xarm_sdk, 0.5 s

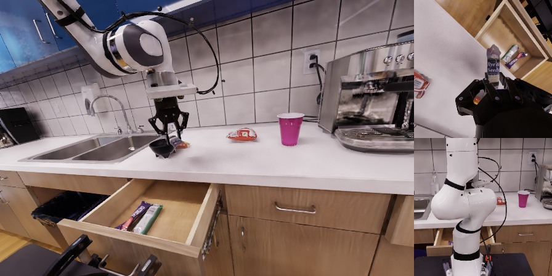R 507 -28 102, -1 0 -100, -69 72 1, 37. Camera 84 -306 245, 90 32 -30, 30 -95 -13
arm.set_servo_cartesian([507.0, -27.8, 101.8, 179.6, -0.6, -136.3])
arm.set_gripper_position(360)

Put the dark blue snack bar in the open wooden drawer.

arm.set_servo_cartesian([382.4, 77.4, 81.8, 179.9, 0.3, -134.1])
arm.set_gripper_position(2)
